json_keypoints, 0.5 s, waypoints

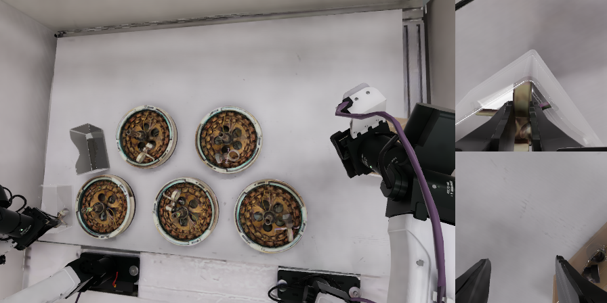R 352 -350 144, 47 30 -83, 52 -85 -1, 45. L 128 480 40, -40 20 -90, 47 88 -2, 9. Camera 292 -197 698, 9 19 -98, 2 -98 -19
{"right": {"points": [295.9, -386.4, 244.4, 334.7, -322.5, 145.0, 368.9, -378.0, 144.0]}, "left": {"points": [175.5, 456.2, 148.2, 135.1, 492.8, 40.2, 121.2, 466.8, 40.7]}}

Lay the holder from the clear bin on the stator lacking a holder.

{"right": {"points": [296.5, -387.0, 245.0, 335.0, -322.3, 145.8, 369.9, -378.6, 144.8]}, "left": {"points": [185.7, 456.8, 198.2, 142.8, 488.7, 90.3, 133.4, 471.1, 90.7]}}
